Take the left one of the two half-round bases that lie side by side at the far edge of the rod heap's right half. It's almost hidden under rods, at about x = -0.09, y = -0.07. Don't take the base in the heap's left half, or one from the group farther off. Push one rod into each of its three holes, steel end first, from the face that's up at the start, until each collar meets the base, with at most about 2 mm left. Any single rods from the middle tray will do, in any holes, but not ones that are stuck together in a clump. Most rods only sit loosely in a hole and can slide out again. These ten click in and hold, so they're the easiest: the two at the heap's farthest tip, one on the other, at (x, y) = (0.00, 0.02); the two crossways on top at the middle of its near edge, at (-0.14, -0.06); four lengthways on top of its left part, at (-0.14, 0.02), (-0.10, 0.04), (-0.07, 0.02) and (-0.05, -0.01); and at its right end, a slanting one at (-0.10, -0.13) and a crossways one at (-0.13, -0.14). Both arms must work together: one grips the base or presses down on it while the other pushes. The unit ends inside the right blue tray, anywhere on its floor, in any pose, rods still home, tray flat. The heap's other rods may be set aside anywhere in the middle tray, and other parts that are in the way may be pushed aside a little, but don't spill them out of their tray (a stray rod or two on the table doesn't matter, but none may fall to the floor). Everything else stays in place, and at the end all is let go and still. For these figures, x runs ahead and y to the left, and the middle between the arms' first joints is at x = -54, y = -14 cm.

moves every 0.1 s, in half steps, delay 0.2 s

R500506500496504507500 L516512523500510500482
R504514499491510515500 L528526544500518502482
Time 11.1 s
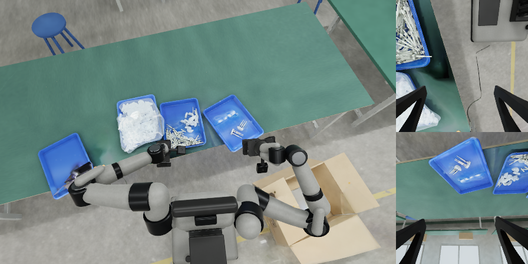C567 R561734339497582558401503490089e607728255 L457782334503600499506499400089e403696280

R505518497488514519500 L539534556500524502490
R505520495489510515500 L530524536500516500500
R505522495489510515500 L528522538500516502483
R503522495486512518500 L528528546499520502483e529518548
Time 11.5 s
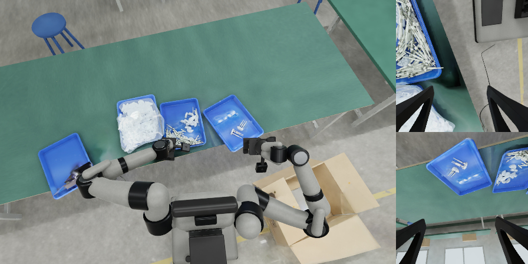C567 R561735339493583555400495495089e607729254 L463786342503600500495500400070e405701287

R505526495485512520500 L539532556500524502490e535522555
R505522495489510513500 L531518540500516502500
R505522495489510515500 L529520540500518502483
R503522495488512518500e493522489 L529528548500520502483
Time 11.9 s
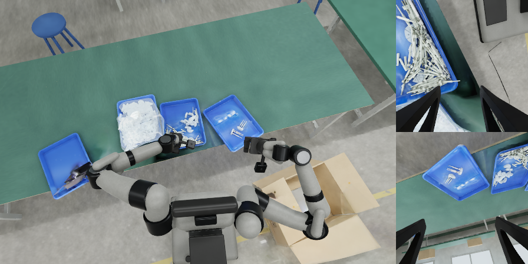C567 R561737339487585551401484502089e606730253 L469792351502600500482500402052e410705295

R505526495485514520500e491524490 L535532555500522502490
R506512499493510512500 L528522538500516502500
R504504499495508512500 L527528534499516502487
R504510499492510517500 L524534537499516502487
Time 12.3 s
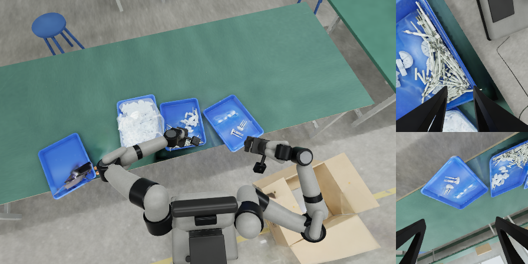C567 R561742338480587544404472511089e605733251 L475796360501600501469501405033e416710302

R504514499490512517500 L524532537500514502492
R504516499491510515500 L521526528500512500500
R503518495491508513500 L511526518498506500500
R505520495490508511500 L502528510
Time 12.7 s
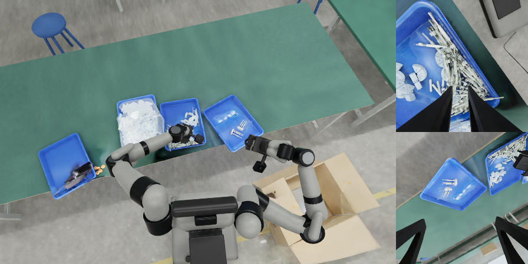C567 R562742338475587543408465517089e605734250 L480801367501600501459502409020e422714307

R503518495490508511500e492518494 L500526506
R502518493490506511500e493518496 L500522506
R503508497495506505500 L498516507
R502498501499504504500 L497514505
